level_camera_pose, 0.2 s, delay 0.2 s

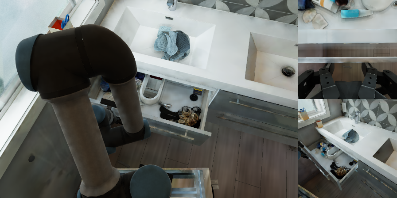R -192 938 338, 9 96 28, 95 0 -31, 55. Camera 814, -2 90 44, 100 2 0
R452735335509596528595500469055

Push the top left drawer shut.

R463734368509596528595501469055
